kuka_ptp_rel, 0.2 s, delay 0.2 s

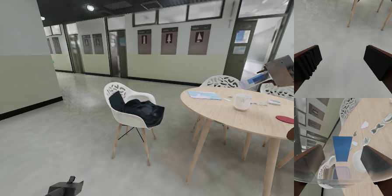R joints -19 51 127 -72 19 92 27, 846 -694 239, 92 -2 -39, -36 -46 -81, 61. L joints -80 -90 91 -101 15 44 -19, 661 466 -433, 75 2 -66, -1 -100 -4, 72. Torso joints 155. Base. Camera 137 0 367, 94 0 -35, 0 -100 0

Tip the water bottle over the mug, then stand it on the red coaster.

R: PTP_REL {A1 -3.39, A2 -6.76, A3 -7.87, A4 -7.06, A5 -5.20, A6 1.04, A7 -7.15}
R: GRIP(40.5)
SET_base({forward 0.0, left 0.0, turn_left -0.14})
